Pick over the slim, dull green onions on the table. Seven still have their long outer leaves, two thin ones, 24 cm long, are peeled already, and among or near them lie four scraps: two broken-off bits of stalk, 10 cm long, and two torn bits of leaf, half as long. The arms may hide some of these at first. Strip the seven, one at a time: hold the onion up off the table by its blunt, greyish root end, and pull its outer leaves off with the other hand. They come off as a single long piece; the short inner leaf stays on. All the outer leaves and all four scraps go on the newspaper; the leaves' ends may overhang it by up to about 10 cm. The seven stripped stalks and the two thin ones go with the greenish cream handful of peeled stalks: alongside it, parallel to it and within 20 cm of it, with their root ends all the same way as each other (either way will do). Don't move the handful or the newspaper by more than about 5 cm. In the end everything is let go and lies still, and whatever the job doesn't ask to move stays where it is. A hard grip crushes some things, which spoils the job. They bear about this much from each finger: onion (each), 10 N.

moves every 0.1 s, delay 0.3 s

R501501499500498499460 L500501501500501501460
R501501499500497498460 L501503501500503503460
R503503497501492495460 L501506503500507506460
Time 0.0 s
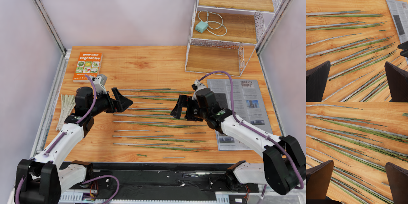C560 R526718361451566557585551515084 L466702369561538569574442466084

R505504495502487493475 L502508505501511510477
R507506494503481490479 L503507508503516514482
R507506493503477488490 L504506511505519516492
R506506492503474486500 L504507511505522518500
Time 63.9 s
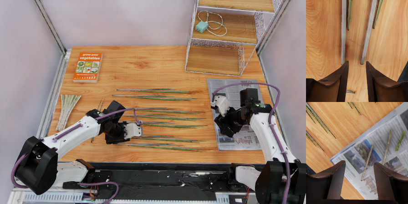C560 R573720344464589529561500579046 L456733335525596507507505400023

R455498485507487516500 L507500500501506497500
R460499487505489514500 L506500500501504497500
R457499486505489516500 L506500500501503497500
R455497487506489516500 L505500500501502497500
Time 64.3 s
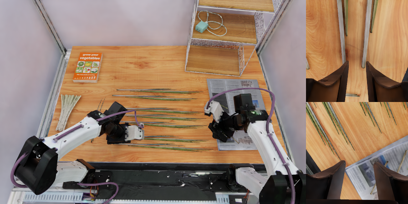C560 R562719339451583526549501587046 L457734335527596507499507400023

R460499488505490515500 L505500500500502497500
R457499487506489516500 L504500500500502498500
R456498489507489517500 L503499500
R462500490505490514500
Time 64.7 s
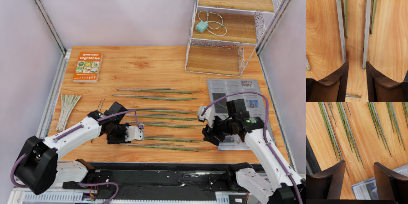C560 R550718336438574525536499593046 L458734335528596507497508400023

R461500490506490515500
R463500493506491515500
R463503491506491514500
R472501493504493512500
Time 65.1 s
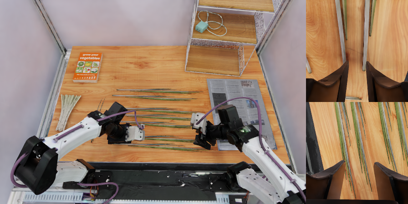C560 R538718333425563521524495597046 L459734335529595506496508400023

R476499496504495511500
R479499497504496510500
R479502494503495508500
R482504493502495507500
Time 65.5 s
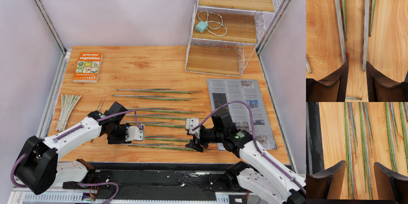C560 R530719331418555518516492598046 L459734335529595506496508400023

R484503495501496507500
R488504495500497506500
R488504494500497505500
R488504493500497505500
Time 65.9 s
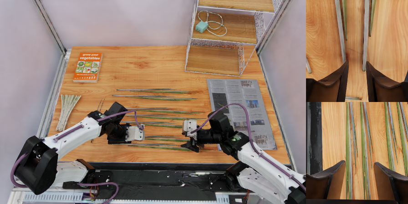C560 R526719330415550516512489599046 L459734335529595506496508400023

R488505492500496505500
R492505493500498504500
R495504494499499503500
R496503494
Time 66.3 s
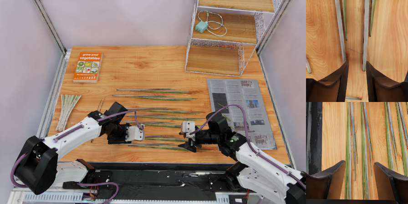C560 R523719330413546515510487599046 L459734335529595506496508400023

R497503494
R498504494
R499505494
R499504495
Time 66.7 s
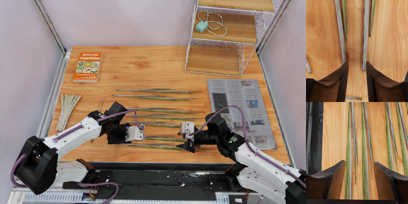C560 R522719330412544515509486599046 L459734335529595506496508400023

R499502497
hold
hold
hold
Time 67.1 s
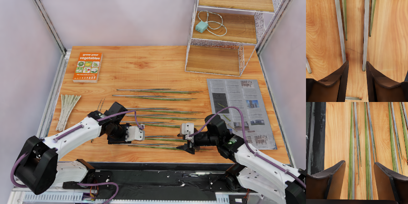C560 R521721328411544513509488599046 L459734335529595506496508400023

hold
hold
hold
L499502499499500500500
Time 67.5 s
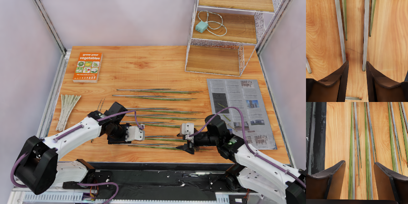C560 R521720328411543514509488599046 L459734335529595506496507400023

L498505497497501501500
L498507495496501502500
L497510494495501503500
L497512493494501503500
L497512494494501503500
L496512493494501503500
L496512493493501503500
L497511493494501503500
L496512493493501503500
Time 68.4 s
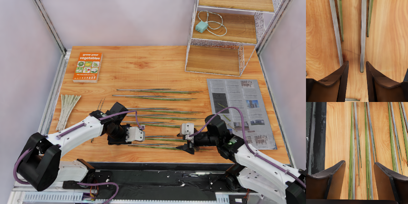C560 R521720328411543514509488599046 L458736334527596503496504400023

L496511493493501503500
L497511493494501503500
L497510493494501503500
L500500500500500500500
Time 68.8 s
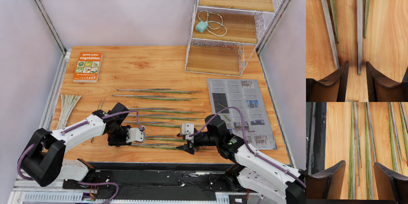C560 R521720328411543514509488599046 L458739333524597498495499400023

hold
hold
hold
L499502499499500500483
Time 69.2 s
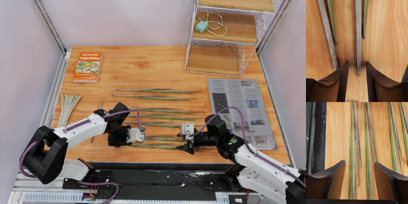C560 R521720328411543514509488599046 L458739333523597497495498400023

L499503499499500501483
L499503498499500501488
L499503498
L499492499
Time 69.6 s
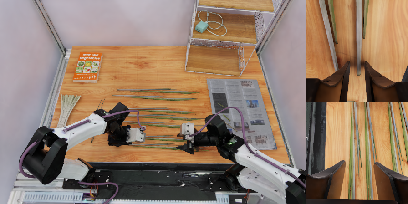C560 R521720328411543514509488599046 L458739333523597497495498400013

L499481500500500500500
L498458499
L497437500
L493425498
L486425493497500502500
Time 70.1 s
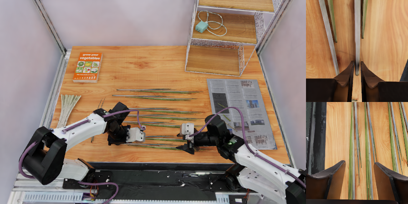C560 R521720328411543514509488599046 L458735333524597498495499400006

L481444487493500504500
L478460485492500505500
L482481485492500505500
L488492488493501504500
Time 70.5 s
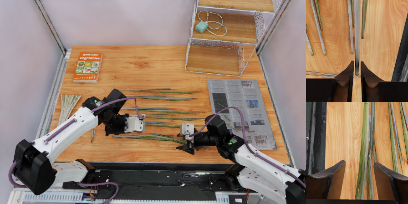C560 R521720328411544513509488599046 L459714337528596504495505400006

L493498492495501502500
L496498496497500501500
L498498499
L499498500
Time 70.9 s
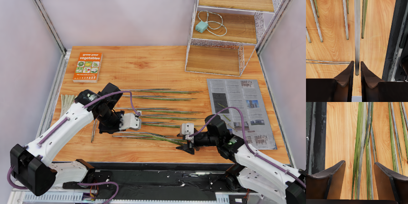C560 R521721328411544513509488599046 L455707334524597499495500400006

L499498500
hold
hold
hold
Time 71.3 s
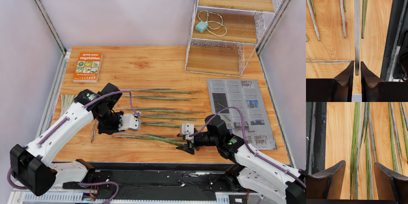C560 R521721328411544513509488599046 L454706333523597498495499400006

hold
hold
hold
hold
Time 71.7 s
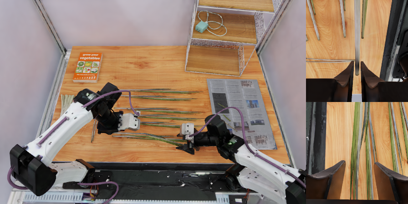C560 R521721328411544513509488599046 L454706333523597497495498400006

hold
R501508499496500498500
R501515497493500496500
R501516497493500496500
R501515497493500496500
R501512497494500497500
R501509497495500497500
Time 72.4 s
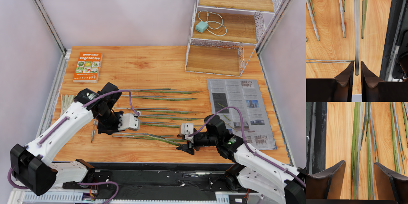C560 R521723328412546512509491599046 L454706333523597497495498400006

R501509497495500497500
R500507497495500498500
R500507497495500498500
R500507498496500498500
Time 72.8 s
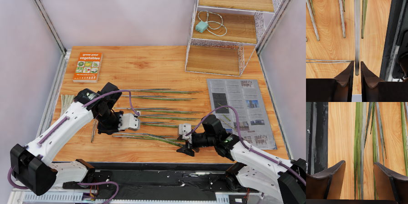C560 R522727327414551509509497600046 L454706333523597497495498400006

R500506498496500498500
R499503499
hold
R498499500499500501465
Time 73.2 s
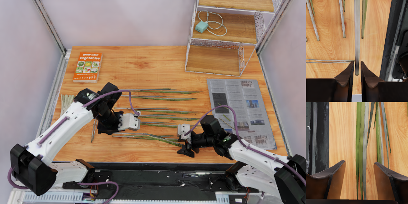C560 R523730326416553507509501600046 L454706333523597497495498400006

R498498500499500501465
R498498500499500501474
R498498500
R498498500
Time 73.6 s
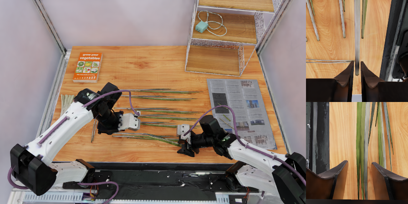C560 R523731326416554506509502600025 L454706333523597497495498400006

R498497500
R498497500
R498497501
R498497501
